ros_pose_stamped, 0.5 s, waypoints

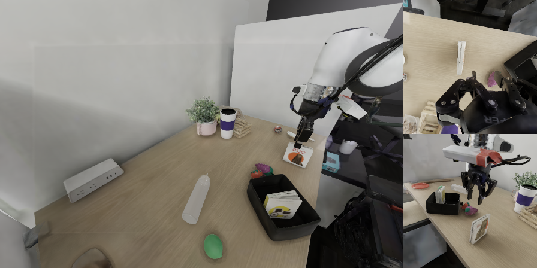R 480 -42 146, 2 3 -100, -14 99 2, 47. Camera 490 520 468, 54 -65 -53, -78 -63 -3
pose: {position: {x: 0.4796, y: -0.0419, z: 0.1462}, orientation: {x: -0.070, y: 0.997, z: 0.013, w: 0.012}}
gripper: {position: 0.0472}

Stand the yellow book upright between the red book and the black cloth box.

pose: {position: {x: 0.4686, y: 0.1662, z: 0.1548}, orientation: {x: -0.306, y: 0.952, z: 0.000, w: -0.001}}
gripper: {position: 0.0474}
